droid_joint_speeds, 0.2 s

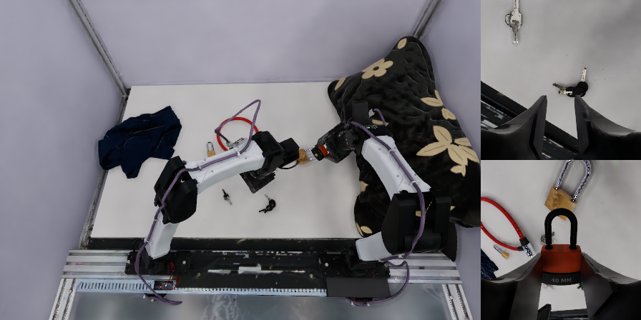R joints 5 84 64 -40 -5 58, 344 -228 152, 49 13 -86, -66 -59 -46, 42. L joints -58 119 105 -82 -21 -98, 228 -4 118, 25 27 -93, 63 -77 -5, 31. Camera -163 2 965, 50 5 -87, 2 -100 -4

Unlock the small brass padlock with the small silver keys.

[1.00, -0.07, -0.51, 0.01, 0.94, 0.22, 1.00, 0.55, -0.45, -0.64, 0.34, -0.07, 0.29, 0.63]
